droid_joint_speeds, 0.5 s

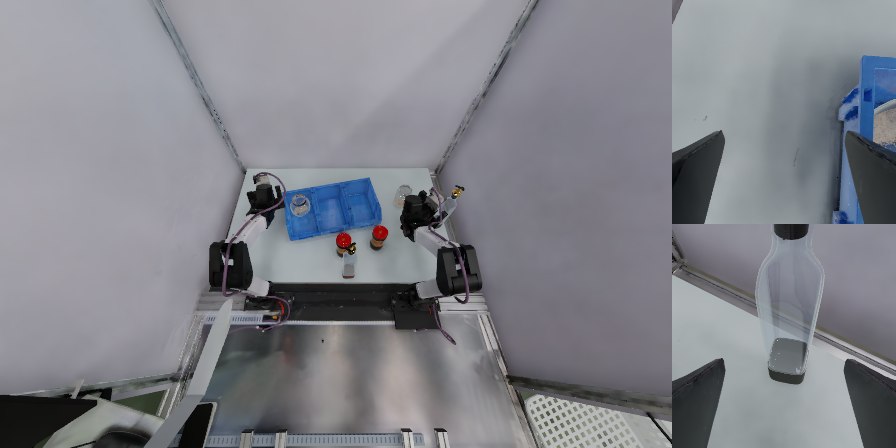R joints 8 81 41 18 66 21, 353 -406 184, 51 -85 -15, -86 -51 1, 88. L joints -3 84 53 -2 -19 -9, 415 339 158, 81 29 -51, 32 -95 -3, 87. Camera -196 20 977, 52 1 -86, 1 -100 0

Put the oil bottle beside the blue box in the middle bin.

[0.00, -0.01, -0.01, 0.01, 0.00, -0.01, 0.00, 0.18, 0.01, 0.05, -0.04, 0.12, 0.06, 0.00]
